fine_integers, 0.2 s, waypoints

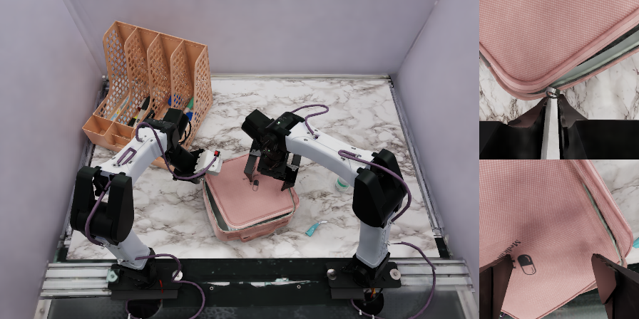R 251 -42 115, 13 -3 -99, -29 -96 -1, 88. L 263 165 97, -12 -56 -82, -98 20 0, 11. Camera -172 50 968, 50 -1 -87, -1 -100 1
25133,-4222,11473,30874,-4597,2100,8805,26315,16514,9685,16621,-20288,5156,1062

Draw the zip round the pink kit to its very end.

24500,-5361,8659,30160,-4335,1384,8826,27176,15092,9054,18162,-18700,6476,0
